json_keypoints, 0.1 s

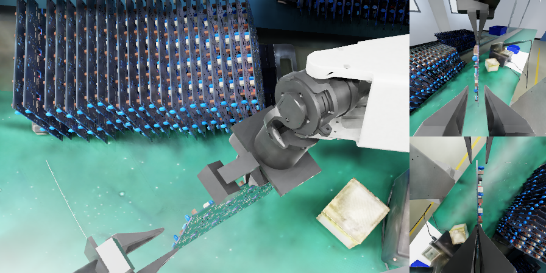R 340 -46 246, -11 27 -96, 94 35 -1, 2. L 292 92 203, 33 -90 -29, -94 -35 -1, 31. Camera 168 64 984, 32 -8 -95, -24 -97 0
{"right": {"points": [353.5, -78.2, 361.2, 330.0, -49.5, 246.5, 350.9, -41.8, 246.3]}, "left": {"points": [252.2, 199.5, 237.9, 268.0, 83.0, 202.6, 316.1, 100.7, 203.0]}}

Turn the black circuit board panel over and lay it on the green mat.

{"right": {"points": [353.3, -78.1, 361.4, 330.9, -49.0, 246.7, 349.7, -42.1, 246.6]}, "left": {"points": [255.4, 191.0, 235.4, 273.4, 75.0, 199.9, 321.0, 93.5, 200.1]}}
